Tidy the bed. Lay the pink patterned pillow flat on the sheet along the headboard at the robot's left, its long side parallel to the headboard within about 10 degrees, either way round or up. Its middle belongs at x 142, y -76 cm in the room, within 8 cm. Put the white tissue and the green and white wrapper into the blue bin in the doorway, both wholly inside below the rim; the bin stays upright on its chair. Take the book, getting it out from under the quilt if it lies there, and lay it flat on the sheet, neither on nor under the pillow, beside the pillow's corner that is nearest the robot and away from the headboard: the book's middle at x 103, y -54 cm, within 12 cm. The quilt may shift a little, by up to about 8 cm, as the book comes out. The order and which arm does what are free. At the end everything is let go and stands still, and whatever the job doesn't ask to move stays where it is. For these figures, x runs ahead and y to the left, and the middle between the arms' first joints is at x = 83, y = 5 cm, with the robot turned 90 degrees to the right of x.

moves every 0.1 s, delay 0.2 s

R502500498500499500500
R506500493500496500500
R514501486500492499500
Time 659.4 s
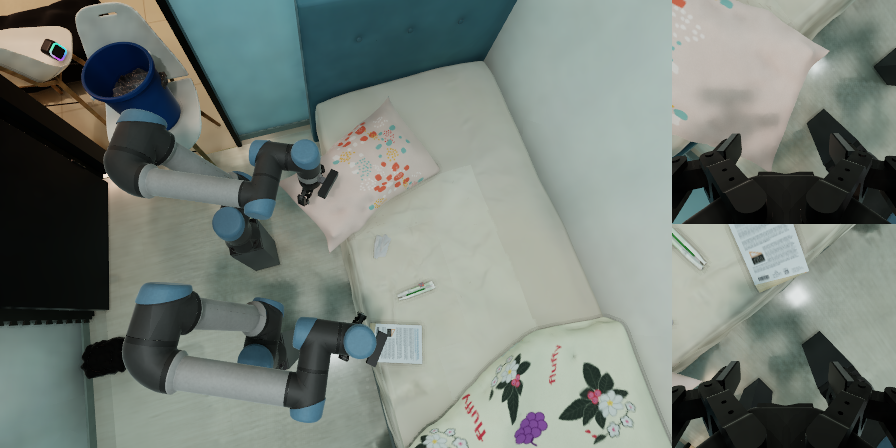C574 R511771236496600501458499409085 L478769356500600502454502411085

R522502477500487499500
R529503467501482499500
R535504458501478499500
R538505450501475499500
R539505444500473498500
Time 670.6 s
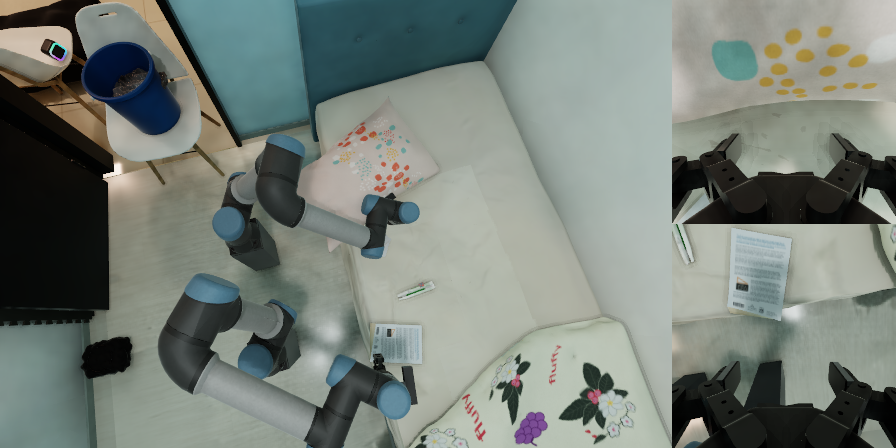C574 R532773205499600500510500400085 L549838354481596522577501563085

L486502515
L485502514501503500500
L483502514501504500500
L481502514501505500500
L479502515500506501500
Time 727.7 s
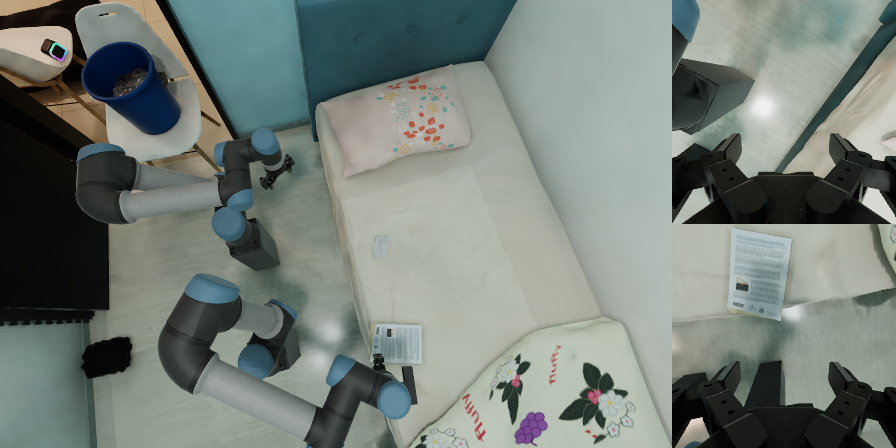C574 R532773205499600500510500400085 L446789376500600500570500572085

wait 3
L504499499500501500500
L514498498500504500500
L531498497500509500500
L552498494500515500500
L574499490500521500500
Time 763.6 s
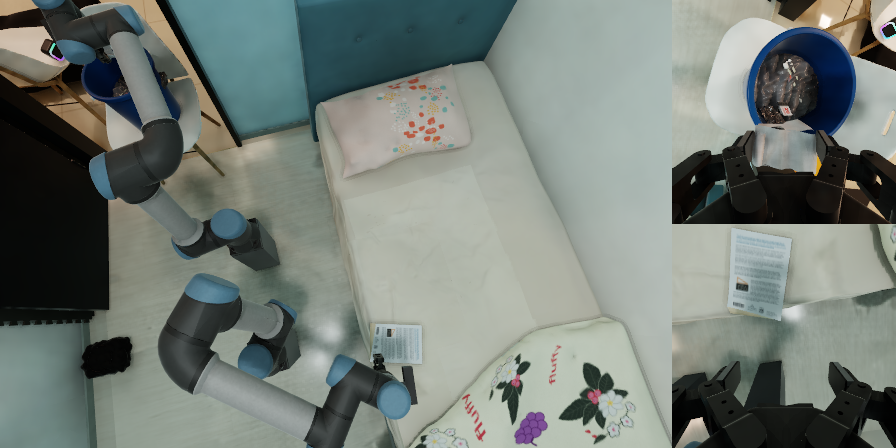C574 R532773205499600500510500400085 L296730471480594527448467578058

L496500499
L497500500
hold
hold
hold
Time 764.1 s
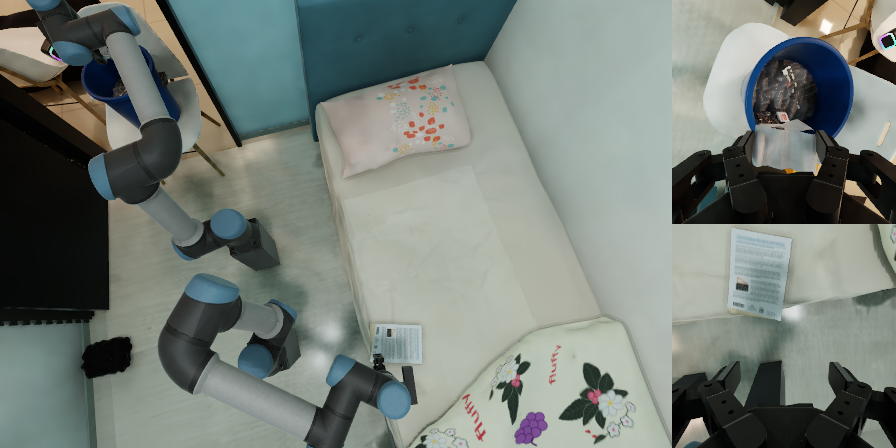C574 R532773205499600500510500400085 L293730470480594527445466576058

hold
L497508506500499499490
L487529520499495497490
L472561540498490494490
L457599559496484490490
L463588551497486491490
L455614557496482490490
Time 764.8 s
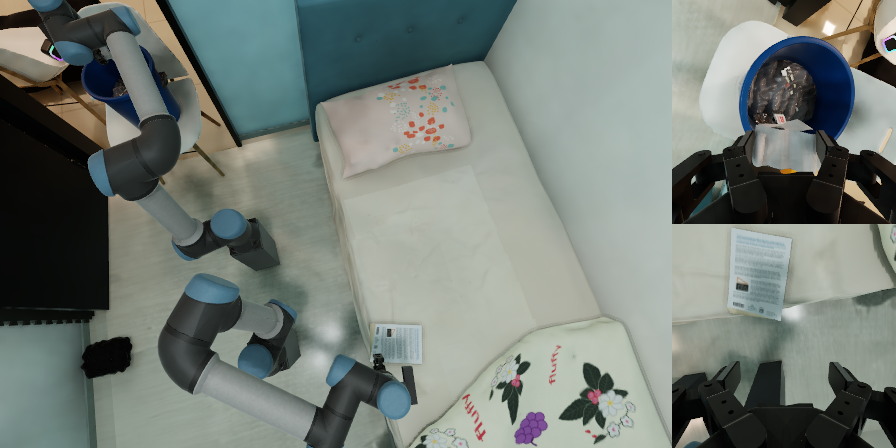C574 R532773205499600500510500400085 L289736475480595525441468574058

L467588541497486492490
L462611544496483491490
L460626543495482490490
L468604534496485492490
L470606530496485493490
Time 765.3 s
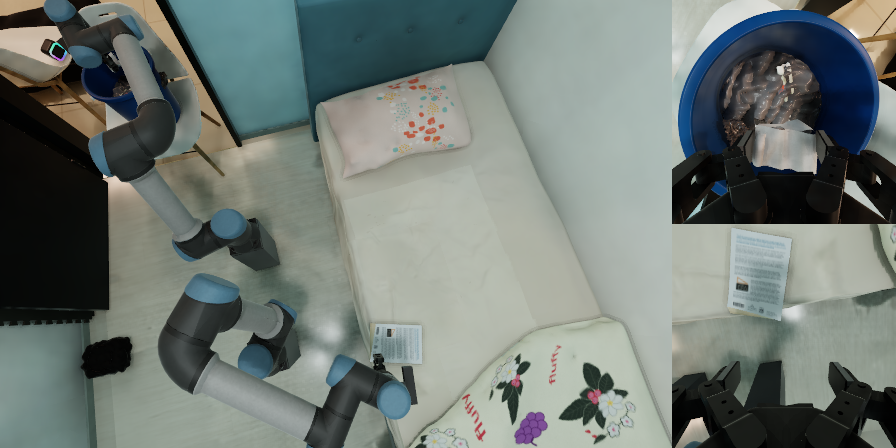C574 R532773205499600500510500400085 L276770491486597518425478563058

L477586521497488494490
L484561514498492496490
L491539508499495497490
L496522504499497498490
L499511502
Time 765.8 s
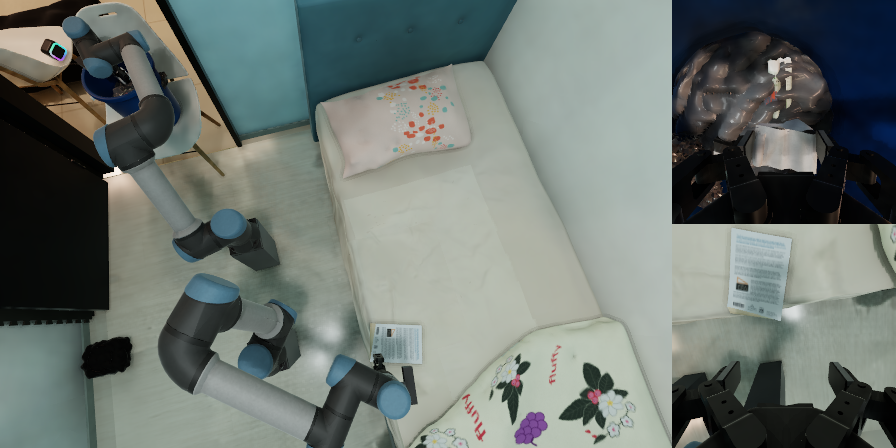C574 R532773205499600500510500400085 L268795498490599513417485553058

L500505501
L500503501
hold
hold
hold
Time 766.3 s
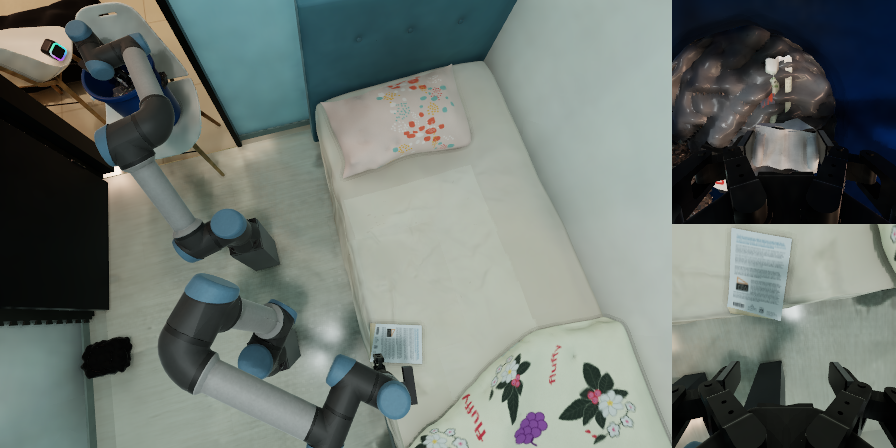C574 R532773205499600500510500400085 L268799499491599512416486552058

hold
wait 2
L500498500500501500518
L500497500500501500518
L500496500500500500518
L500495500500500500518
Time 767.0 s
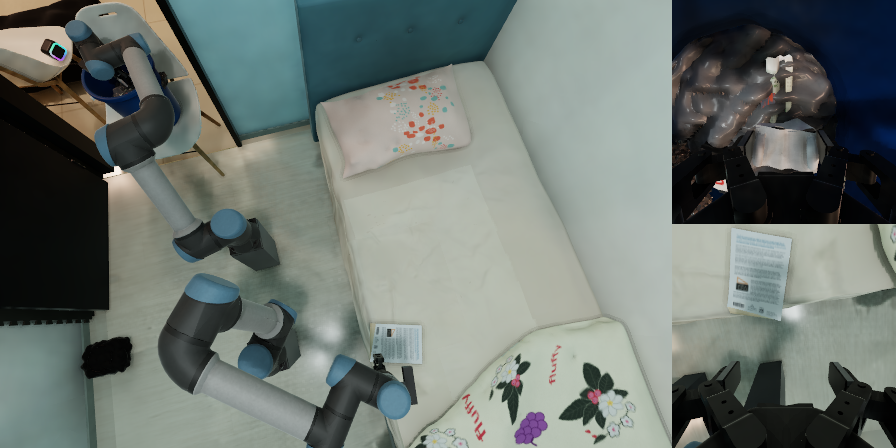C574 R532773205499600500510500400085 L268799499491599512416486552058

L501486499500500501511
L502477498
L503454496
L504432495
L511417490502500501500
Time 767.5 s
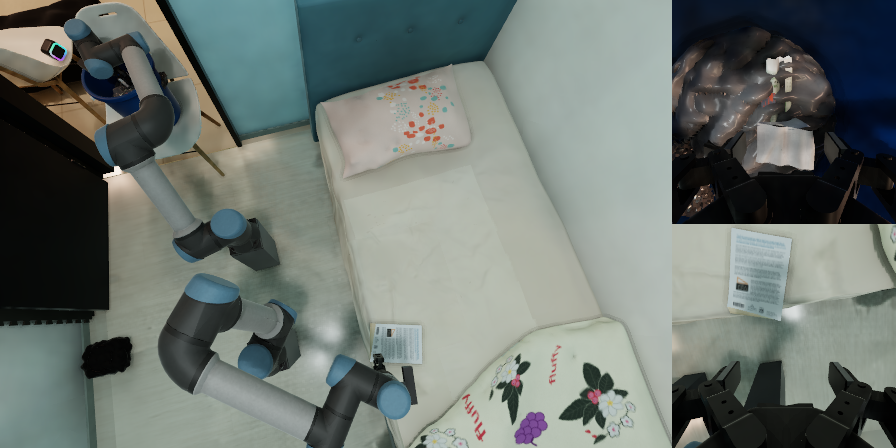C574 R532773205499600500510500400085 L268797499491599511416487552076

L510430491
L516426486
L528432475504500503500
L540433464506500504500
L536448468505500504505
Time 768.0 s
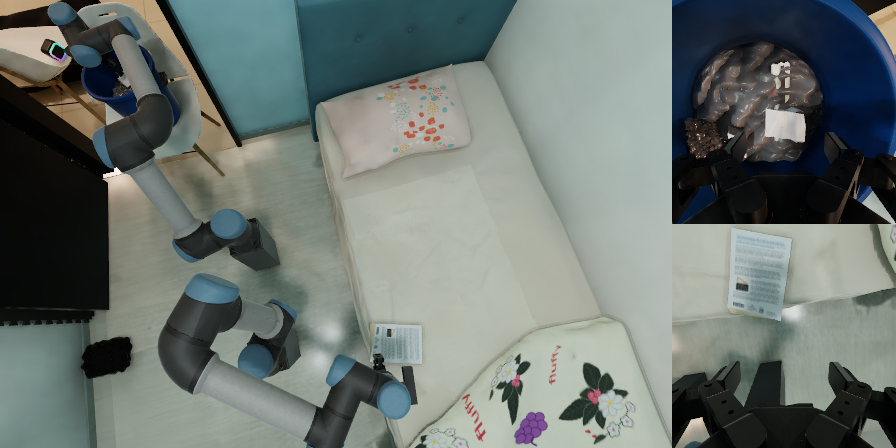C574 R532773205499600500510500400085 L270778496491599512416486552076

L542451461506500505505
L547453457507500506505
L553450451508500506506
L544460460507500505500
L546458457507500505500
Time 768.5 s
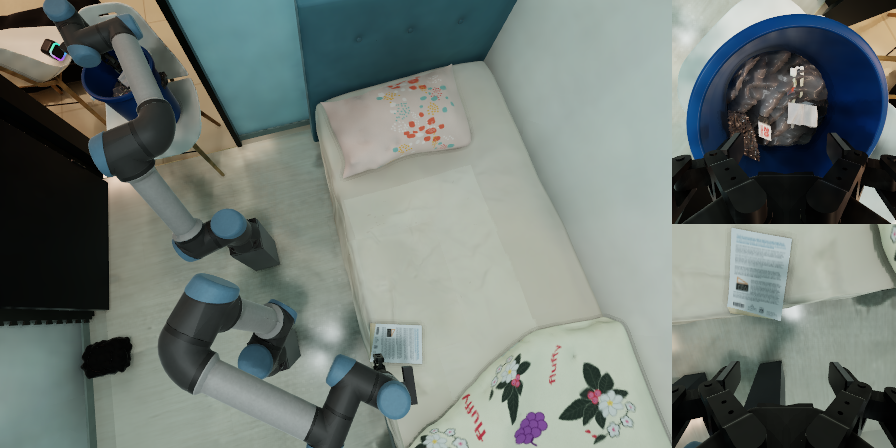C574 R532773205499600500510500400085 L281762486487598518416480551080

L549457454507500506500
L554453449508500507500
L543462459506500505500
L539466463506500505500
L533471468505500504500
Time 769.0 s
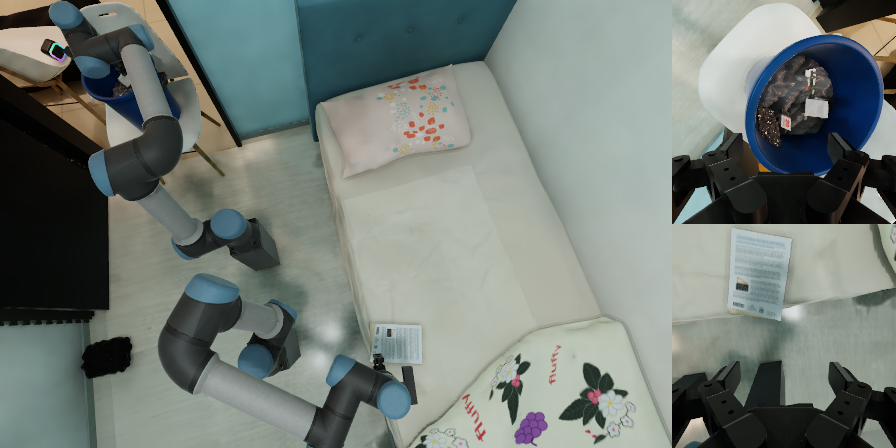C574 R532773205499600500510500400085 L295749472481595525418471549082

L524479477504500503500
L517485484503500502500
L510491491
L506494495
L504496498
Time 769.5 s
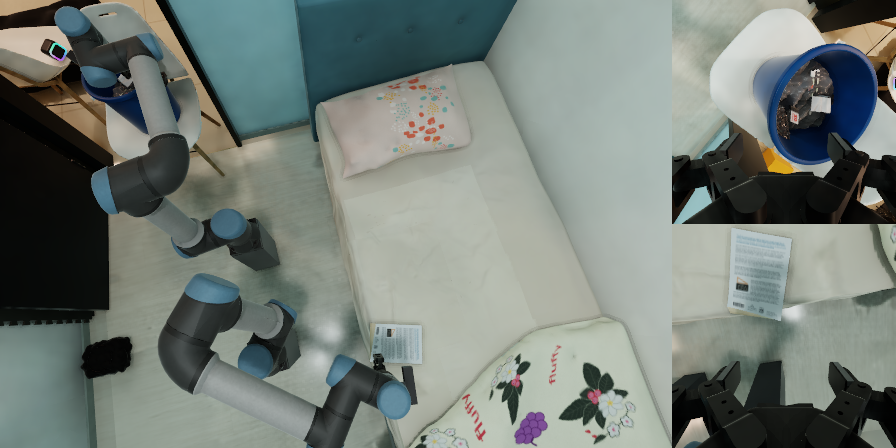C574 R532773205499600500510500400085 L304742464478593529419466548082

L502497499
L502498499
hold
hold
hold
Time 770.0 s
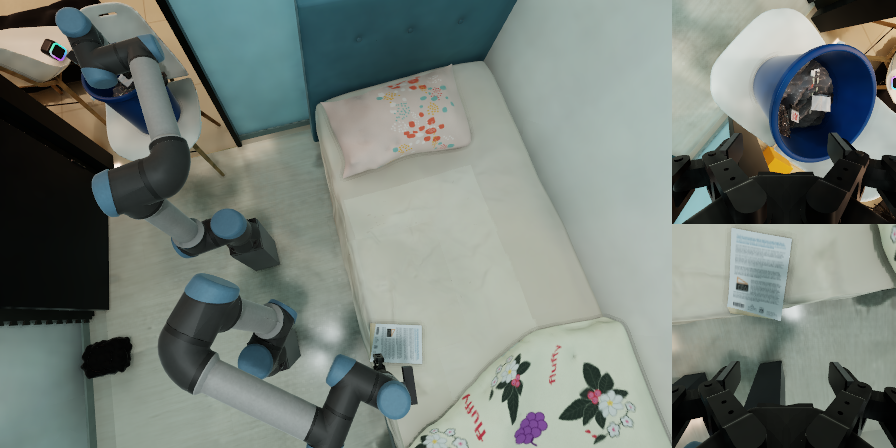C574 R532773205499600500510500400085 L305741463478593530419465548082

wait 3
R504504500
R515517501500499500500
R529535504500497500500
R545559509500495500500
R556582516500493500500
R562602524500492500500
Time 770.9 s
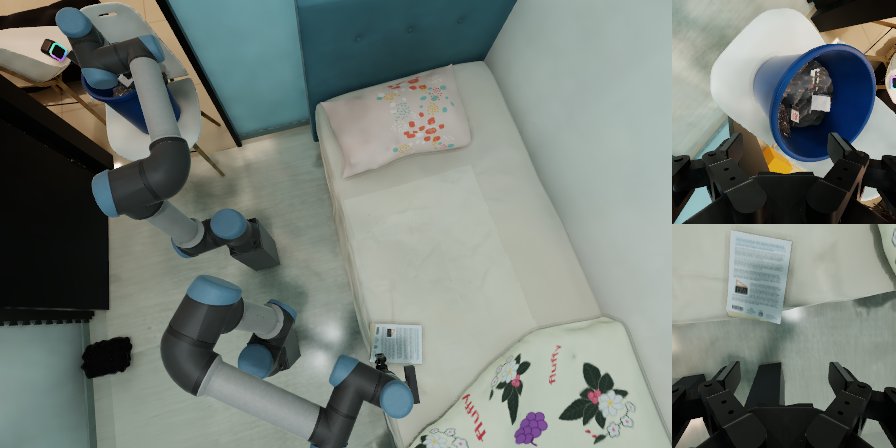C574 R536778205500600500511500401085 L305741463478593530419465547082

R548585521500494500500
R545595528500493500500
R539601534500493500500
R534609540500492500500
R527610543500492500500
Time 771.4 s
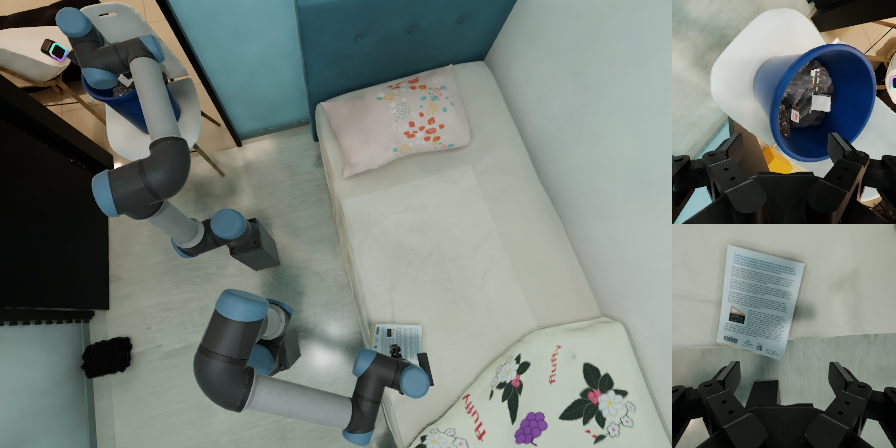C574 R553805212500600500518500402085 L305741463478593530419465547082

R518599541500493500500
R510577533500494501500
R505552523500496501500
R502531514
R500517508
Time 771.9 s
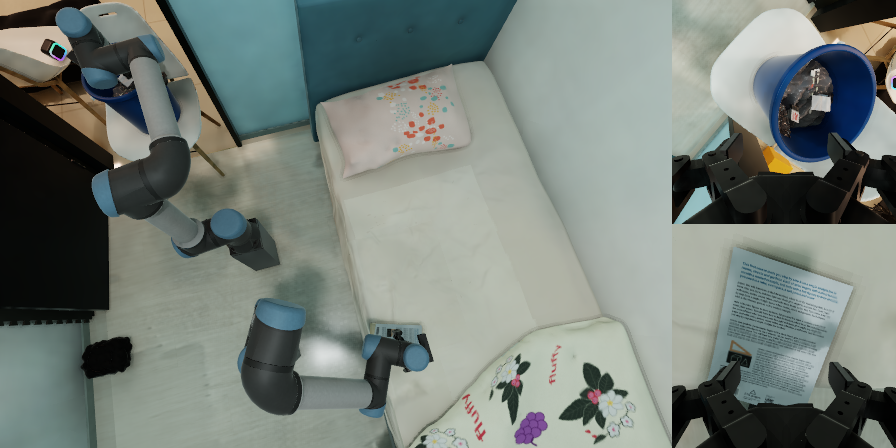C574 R559831222500600500525500403085 L305741463478593530419465547082

R499509504
R499505502
R499503501
hold
hold
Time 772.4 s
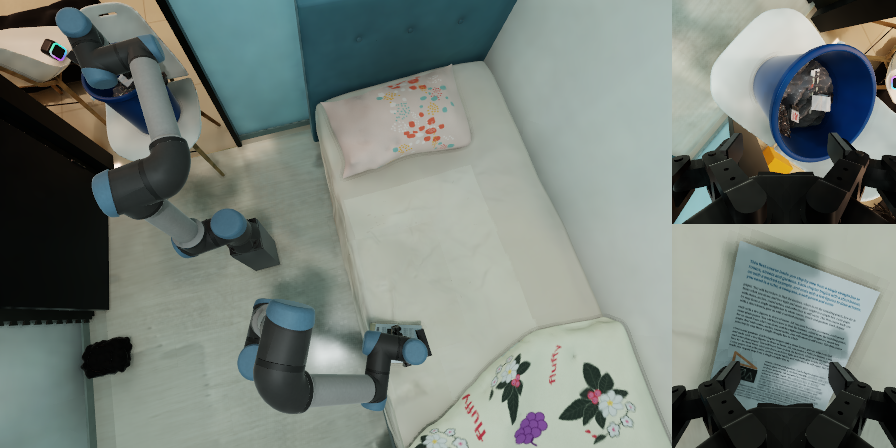C574 R560837225499600500526500404085 L305741463478593530419465547082

hold
hold
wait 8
R501500500500500499460
R500501500500500499460
R500502500500500500460
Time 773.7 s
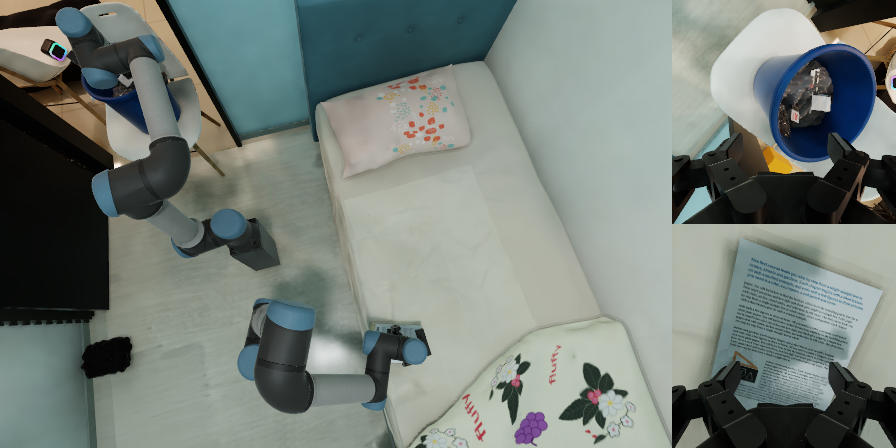C574 R560837225499600500526500404085 L305741463478593530419465547082

R500503500
R500504500500500500460
R500504500500500500466
R500505500500500500460
R499506500500500500460
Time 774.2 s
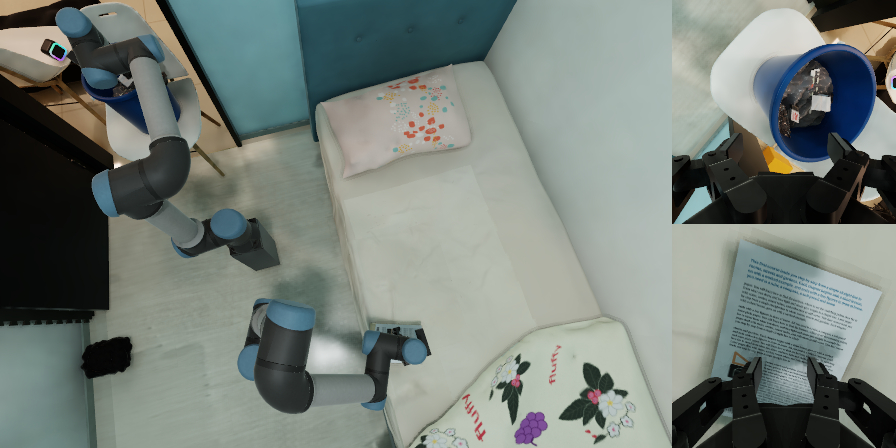C574 R560837225500600500526500404045 L305741463478593530419465547082

R499507500500500501465
R499507500500500501475
R499508500500500501488
R499508500500500501495
R499508500
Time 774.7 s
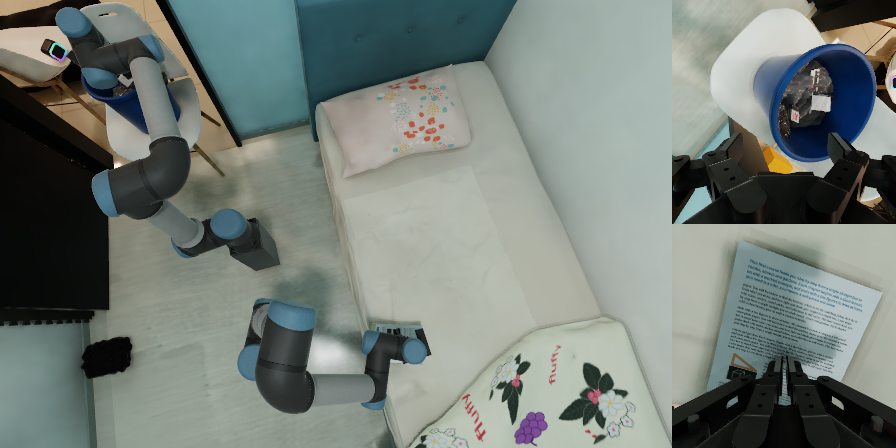C574 R560838225500600500526500404003 L305741463478593530419465547082

R499508500
R498508501
R498508501
R498508501
R498508501
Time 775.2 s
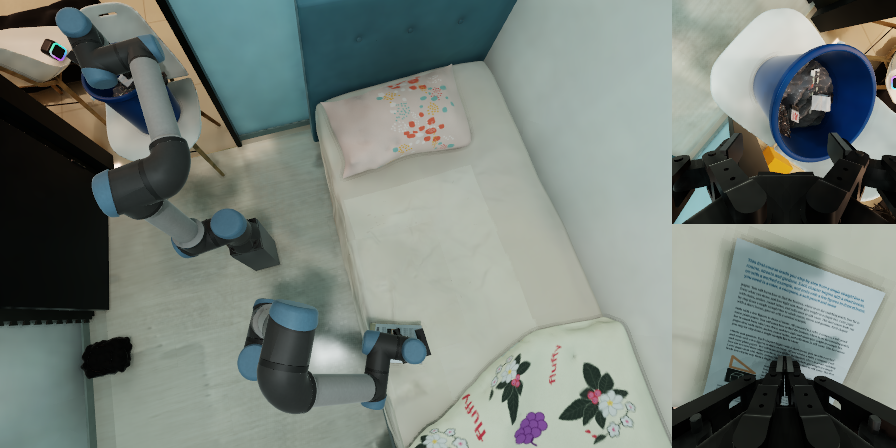C574 R560839225500600500526500404001 L305741463478593530419465547082

R499508500
R499508500
R499508500
R498508501
R500500500
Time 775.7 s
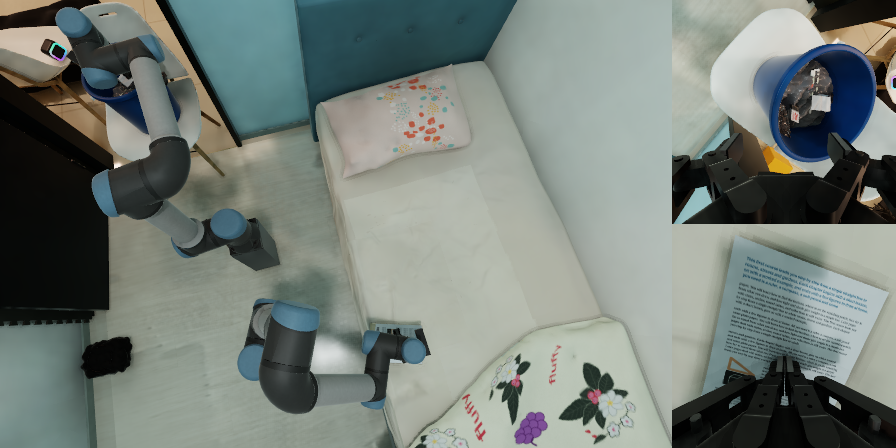C574 R560841225500600500526500404001 L305741463478593530419465547082

R500500500500500500499
R499499500
hold
hold
hold
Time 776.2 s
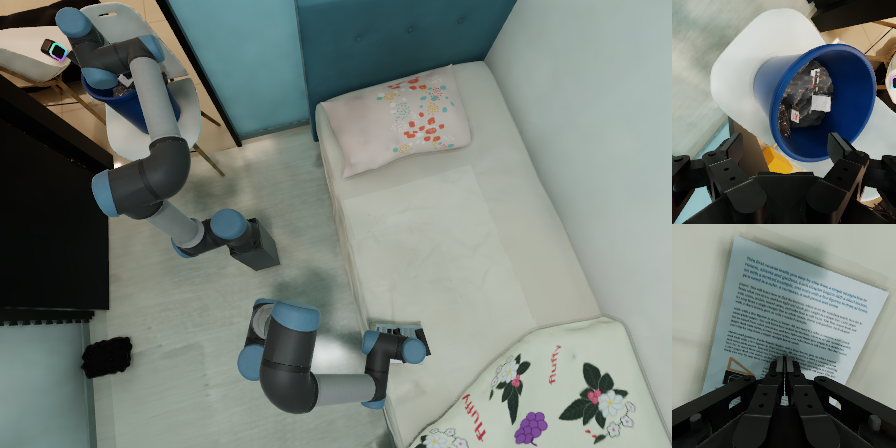C574 R560841225500600500526500404001 L305741463478593530419465547082

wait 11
R501504502
R501505504
R502505509
R502505514
R503504519
R502504523
R502504526
R501504524
R501504524
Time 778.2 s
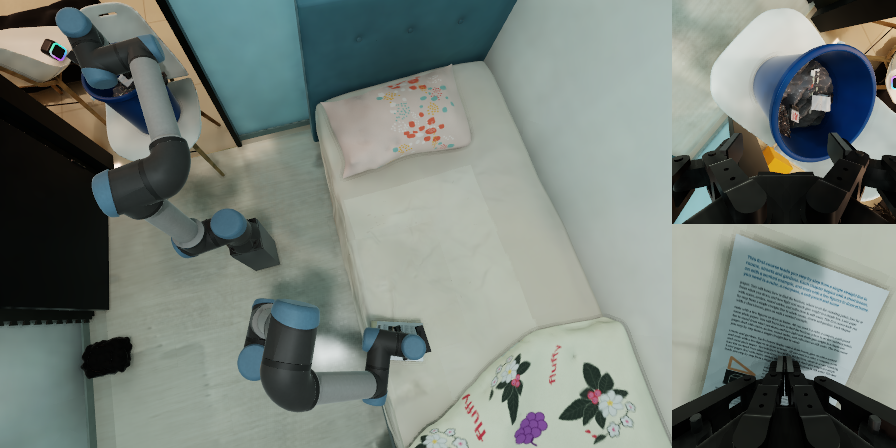C574 R561841228501600499526499403001 L305741463478593530419465547082

R501504525
R501504526
R502504527
R502504528
R501504524
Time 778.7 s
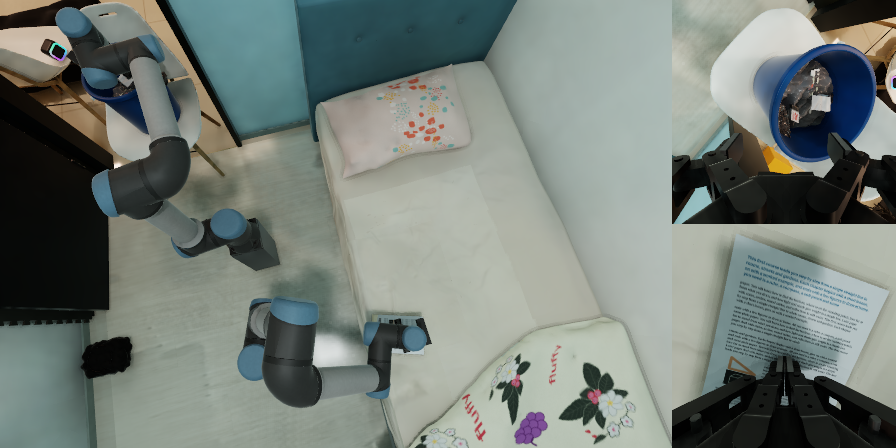C574 R562841234501600499526499403001 L305741463478593530419465547082

R501504524
R500504525
R500504526
R500504527
R500504528
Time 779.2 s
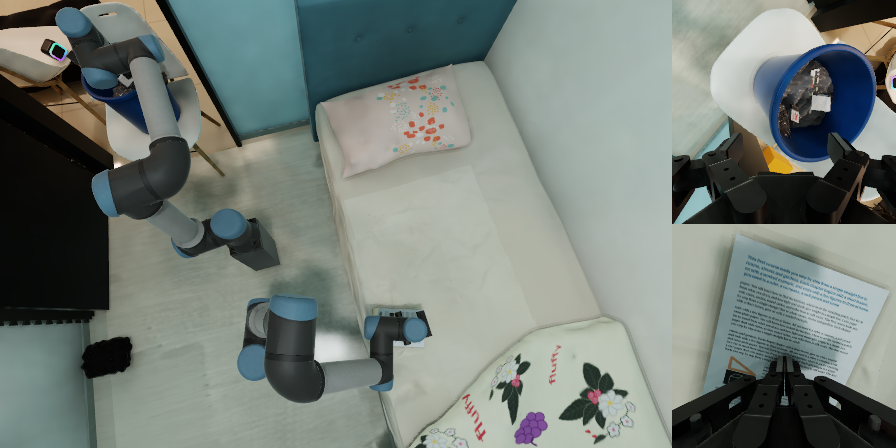C574 R563841241501600499526499403001 L305741463478593530419465547082

R500504528
R500504529
R500504529
R499504524
R499504524
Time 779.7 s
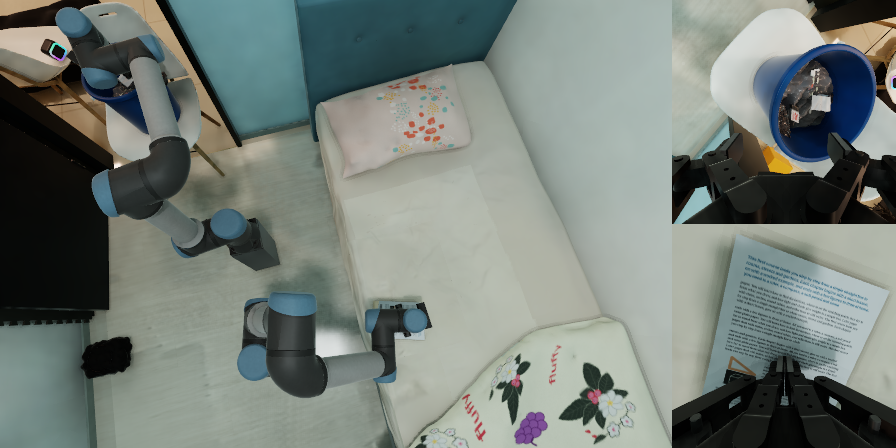C574 R564841249501600499526499403001 L305741463478593530419465547082

R498504524
R498504525
R497504527
R497504527
R497505528
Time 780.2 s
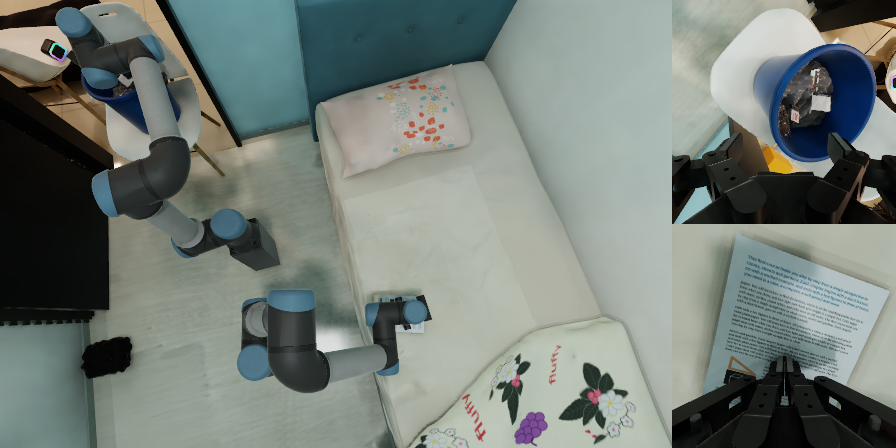C574 R564841254501600499526499403001 L305741463478593530419465547082

R497505528
R497505528
R497505524
R497504524
R496504524
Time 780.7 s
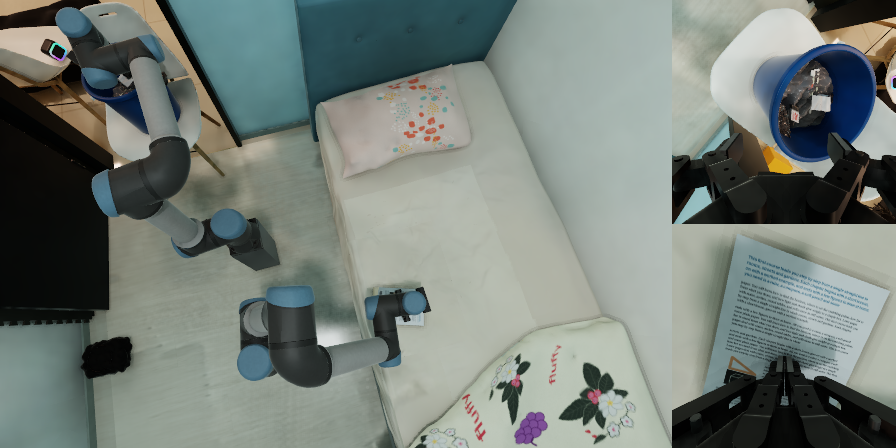C574 R564841262501600499526499403001 L305741463478593530419465547082

R495505525
R495505527
R495505527
R495505528
R494505528
